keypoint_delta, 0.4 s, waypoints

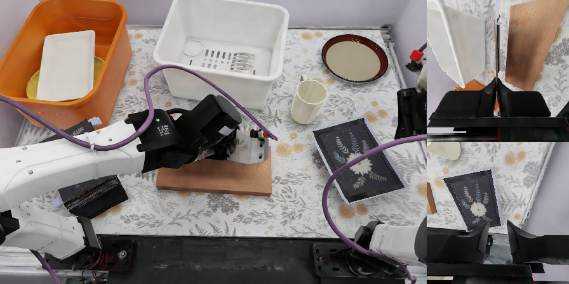R 418 603 352, -3 91 41, 99 -2 11, 39. L -17 602 350, 36 76 54, -3 59 -81, 2. Camera 775, -1 88 48, 100 1 0

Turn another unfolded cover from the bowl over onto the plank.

R500500500495500499504500500 L496530498492504500493510493
